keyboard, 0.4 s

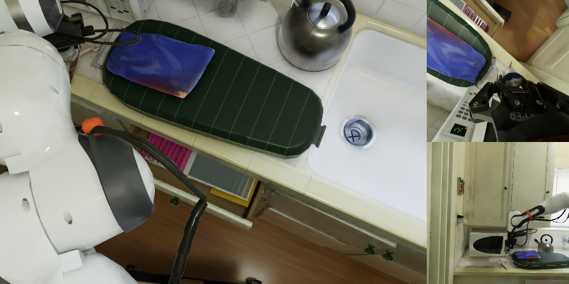R -355 831 479, -4 100 1, -97 -3 -25, 50. Camera 997, 0 96 28, 100 0 0

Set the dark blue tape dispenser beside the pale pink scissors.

> a37 f11 w24 e1 x40
